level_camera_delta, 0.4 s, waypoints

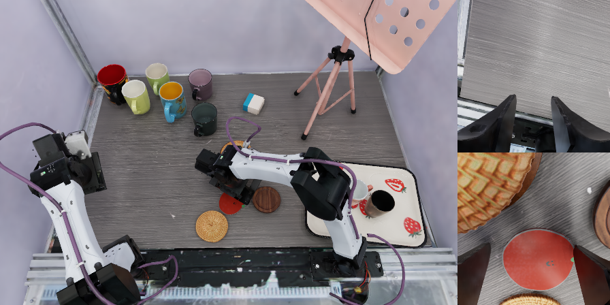R -5 932 395, 17 94 31, 85 2 -53, 86. L -383 775 349, -13 87 48, 96 -1 28, 38. Camera 951, -2 86 50, 100 2 0

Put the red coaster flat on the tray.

R505506493499499498501 L500500500500500500499
